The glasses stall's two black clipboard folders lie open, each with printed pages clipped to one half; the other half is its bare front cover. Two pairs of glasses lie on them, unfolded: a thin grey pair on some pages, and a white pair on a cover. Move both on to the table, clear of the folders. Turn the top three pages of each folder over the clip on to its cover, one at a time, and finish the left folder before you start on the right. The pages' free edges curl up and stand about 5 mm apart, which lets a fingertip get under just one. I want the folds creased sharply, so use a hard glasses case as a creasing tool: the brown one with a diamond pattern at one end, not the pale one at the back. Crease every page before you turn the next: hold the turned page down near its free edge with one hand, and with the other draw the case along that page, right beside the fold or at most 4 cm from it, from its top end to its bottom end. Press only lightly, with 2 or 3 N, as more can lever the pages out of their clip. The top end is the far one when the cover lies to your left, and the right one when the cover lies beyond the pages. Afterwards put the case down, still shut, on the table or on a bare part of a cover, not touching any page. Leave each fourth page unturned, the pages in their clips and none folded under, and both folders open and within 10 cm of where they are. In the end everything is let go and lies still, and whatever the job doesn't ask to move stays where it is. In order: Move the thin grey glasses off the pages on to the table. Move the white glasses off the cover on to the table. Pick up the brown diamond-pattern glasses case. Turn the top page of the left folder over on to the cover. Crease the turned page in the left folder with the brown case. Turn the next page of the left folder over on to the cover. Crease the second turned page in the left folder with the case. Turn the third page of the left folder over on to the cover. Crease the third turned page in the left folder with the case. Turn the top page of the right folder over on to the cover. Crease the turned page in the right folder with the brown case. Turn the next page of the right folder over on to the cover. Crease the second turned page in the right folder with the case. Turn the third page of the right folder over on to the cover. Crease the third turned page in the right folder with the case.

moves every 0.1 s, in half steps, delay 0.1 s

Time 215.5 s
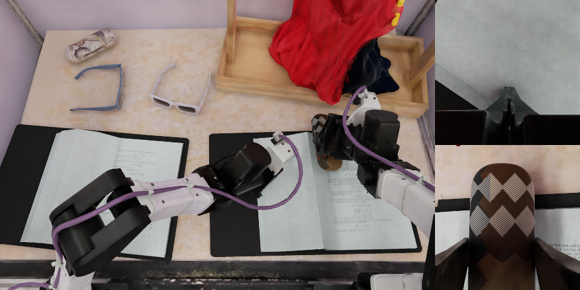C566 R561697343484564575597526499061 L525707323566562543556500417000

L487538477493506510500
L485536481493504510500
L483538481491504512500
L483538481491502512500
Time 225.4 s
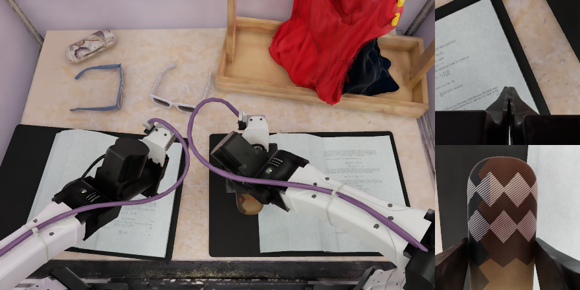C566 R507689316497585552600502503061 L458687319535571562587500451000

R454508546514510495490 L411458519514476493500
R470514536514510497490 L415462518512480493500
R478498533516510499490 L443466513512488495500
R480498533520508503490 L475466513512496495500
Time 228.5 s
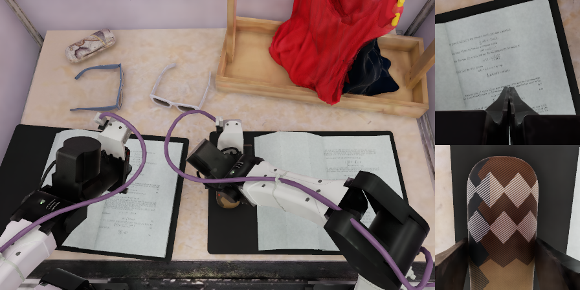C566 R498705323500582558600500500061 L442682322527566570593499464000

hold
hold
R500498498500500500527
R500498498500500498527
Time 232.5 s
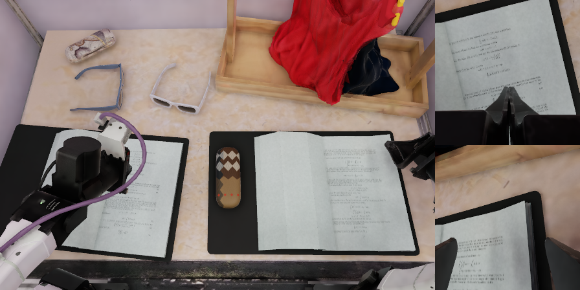C566 R604692334484535592586552495087 L441682321527566570593499464000

R496502498
R498504498
R500504498
R500504498
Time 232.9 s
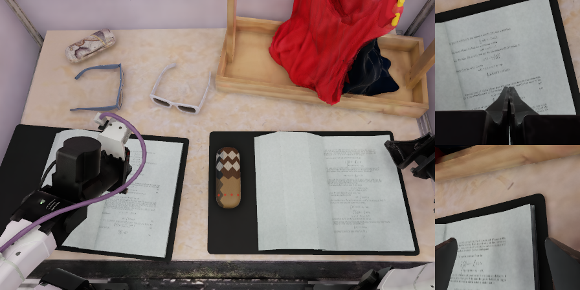C566 R604692334482534592586552498087 L441682321527566570593499464000

R500504498
R500504498
hold
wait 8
R504518498498502500460
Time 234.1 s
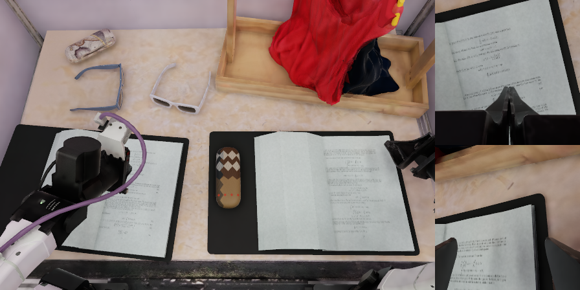C566 R604692334482534592586552498087 L441682321527566570593499464000

R506534498498502500460
R510544497498502500460
R510540499500502498469
R510528499502502494474
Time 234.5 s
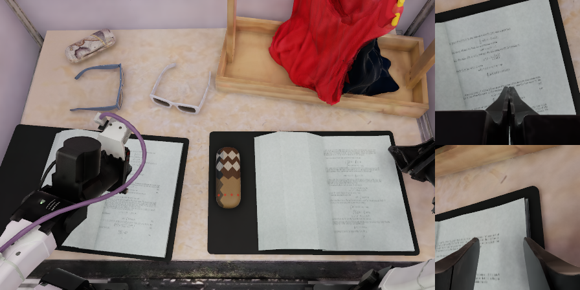C566 R605697334482536592584554496037 L441682321527566570593499464000

R508512502504500492487
R506508502506500492500
R506510502504500492500
R506514500504500494500
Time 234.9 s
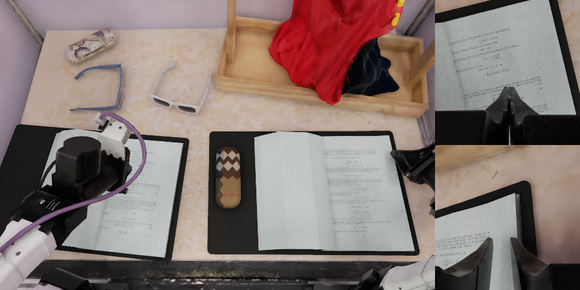C566 R606700334483536592584554495018 L441682321527566570593499464000

R506518500502500494500
R506518498504500494500
R504512500504500494500
R502504500504498494500
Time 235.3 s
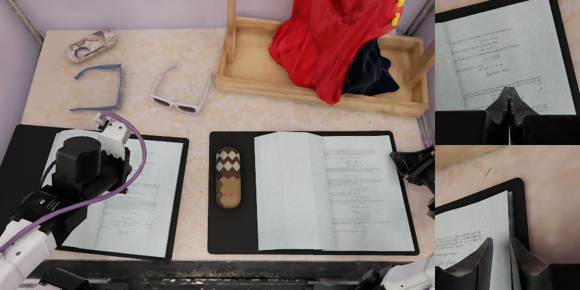C566 R606703334483536592584554494018 L441682321527566570593499464000

R500498500504498494500
R500494502504498494500
R500496502504498494500
R500496500504498494500
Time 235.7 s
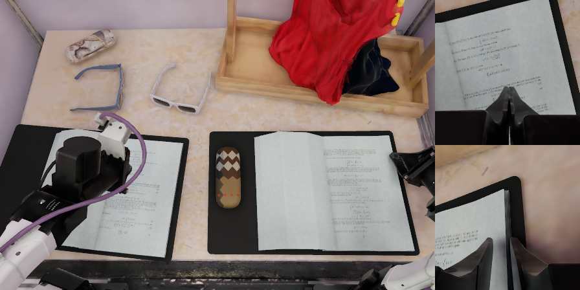C566 R607704334484535592584554494018 L441682321527566570593499464000

R498498500502498494500
hold
hold
R498496500
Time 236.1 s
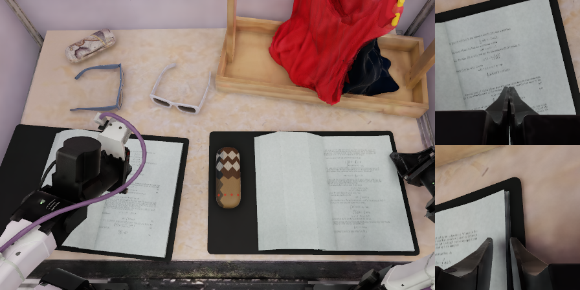C566 R607704334484535592585552495018 L441682321527566570593499464000

R498496500
R498496500
R500494502
R500494502
R500494502
R500494502
R500494502
R500496500
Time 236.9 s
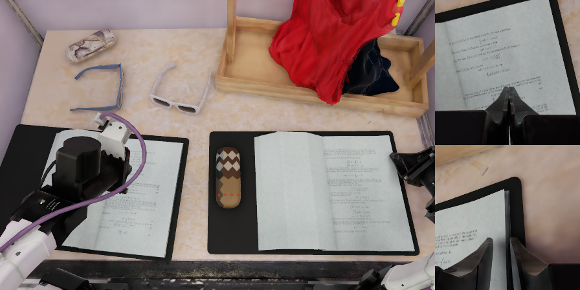C566 R607704334484535592586551496018 L441682321527566570593499464000

hold
hold
hold
hold
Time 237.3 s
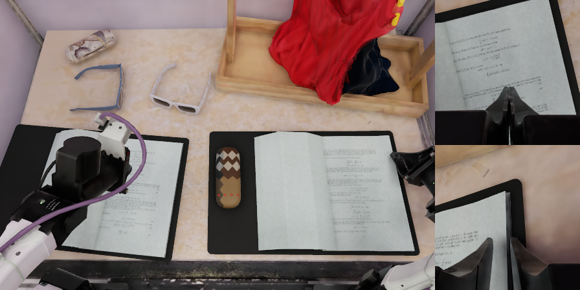C566 R607703334484535593586551496018 L441682321527566570593499464000

R500504500
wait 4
R494502504500498502500
R488502507500496502500
R481502509500494502500
R475502511500492500500
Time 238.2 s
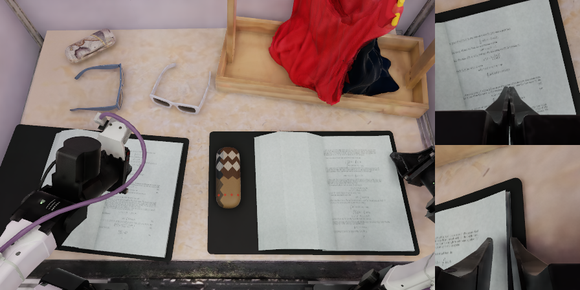C566 R606703334484535592586551496018 L441682321527566570593499464000

R479502511500494502500
R486502507
R486496505490494505500
R482490505481490511500
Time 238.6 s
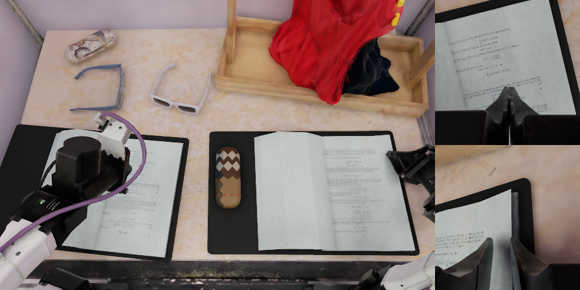C566 R604704334482535592586552498018 L441682321527566570593499464000

R476486509471484514500
R471480511467480514500
R462492504461476518500
R448508493455474522500
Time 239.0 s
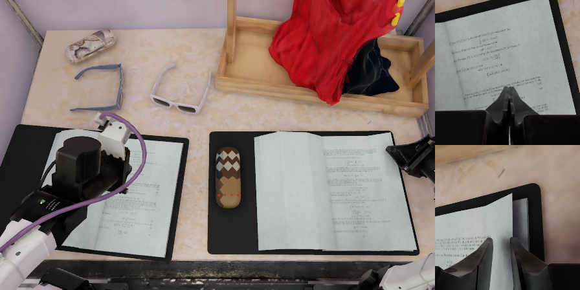C566 R603700337474543587583555498018 L441682321527566570593499464000

R445518485459478520500
R447524481465482518500
R451530479471486514500
R465528484477490513500
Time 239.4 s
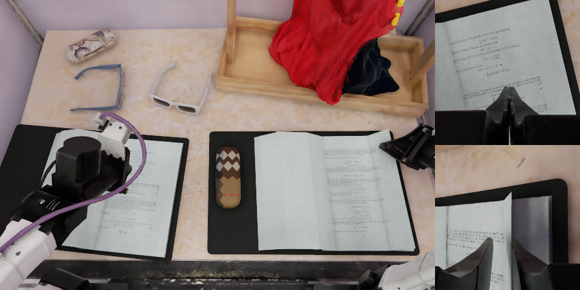C566 R597699338463553576580560498018 L441682321527566570593499464000

R472518493485492509500
R476510497490492505500
R476506501490494505500
R476504503492494504500
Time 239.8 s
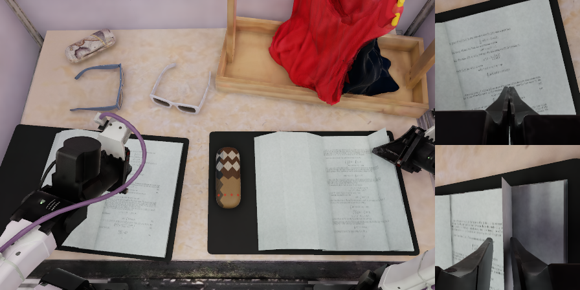C566 R593701336458556571578563496018 L441682321527566570593499464000

R484502503494494504500
R488500503496496504500
R488500501496496506500
R490500501496496504500
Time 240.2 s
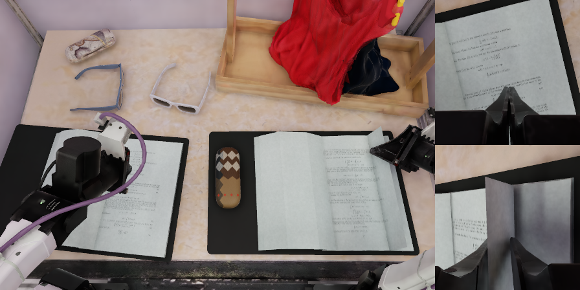C566 R592702336458558570578563495018 L441682321527566570593499464000

R488500501496496504500
R488502501498496504500
R490502501
R492504502
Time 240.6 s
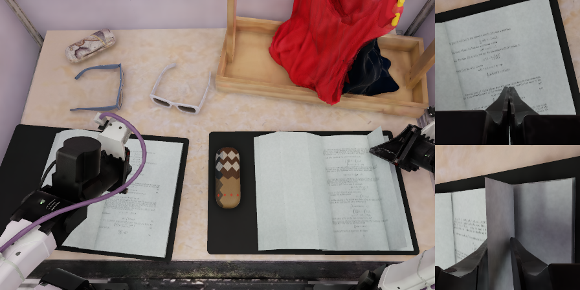C566 R592701336457558569578563495018 L441682321527566570593499464000

R494502502
hold
hold
hold
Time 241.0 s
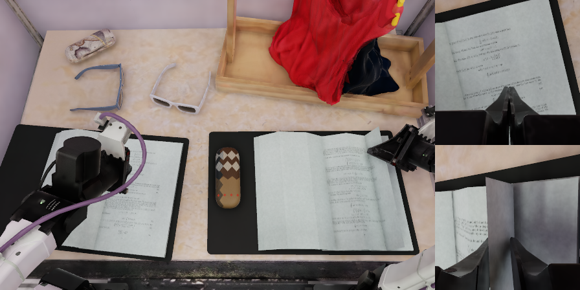C566 R591702336456559568577563495018 L441682321527566570593499464000

hold
hold
hold
hold
hold
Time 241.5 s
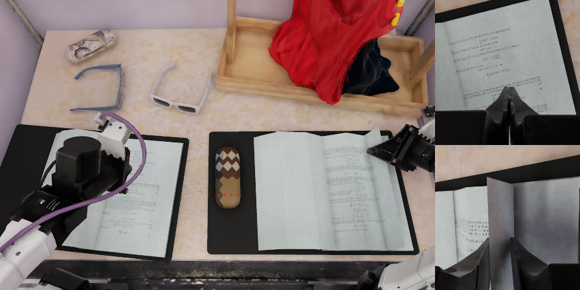C566 R590702336455558568577564496018 L441682321527566570593499464000

hold
hold
hold
hold
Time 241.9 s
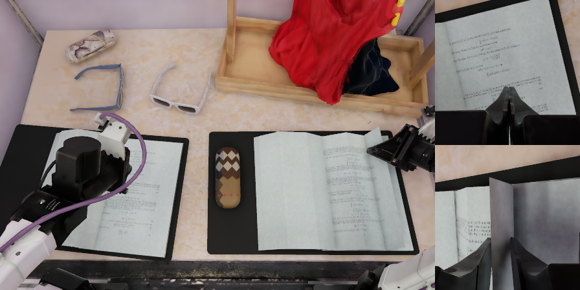C566 R590702336455558568577564496018 L441682321527566570593499464000

hold
R502490502500500500492
R500478504500500500492
R492458504500500500494
R482442497
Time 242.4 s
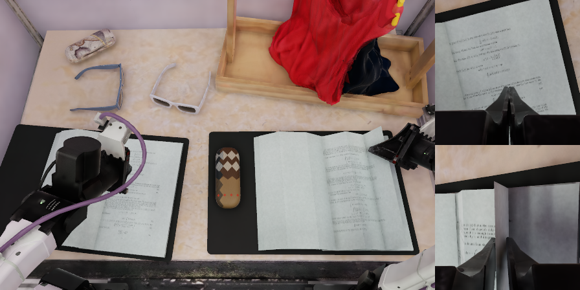C566 R591701337455558569577564497010 L441682321527566570593499464000

R464426494
R450410495
R436408497498502496500
R428416494494504494500
